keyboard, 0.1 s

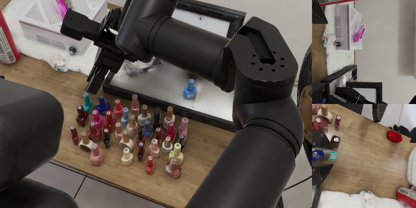R -150 755 574, -42 91 4, 11 1 99, 28. L -303 727 551, 43 25 87, 90 0 -45, 108. Camera 871, 2 83 56, 100 -2 0

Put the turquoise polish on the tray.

R> a3 q1
